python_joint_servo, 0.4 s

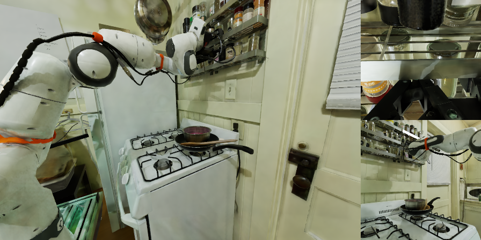R joints 11 28 4 -66 10 205 -14, 813 156 654, 92 15 36, -16 99 -2, 43. Camera 304 -420 327, 39 90 -21, 91 -41 -5
arm.servo_j([0.188, 0.487, 0.069, -1.153, 0.168, 3.581, -0.247])
arm.gripper.move(0.043)

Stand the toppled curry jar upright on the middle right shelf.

arm.servo_j([0.165, 0.494, 0.086, -1.153, 0.160, 3.600, -0.234])
arm.gripper.move(0.058)
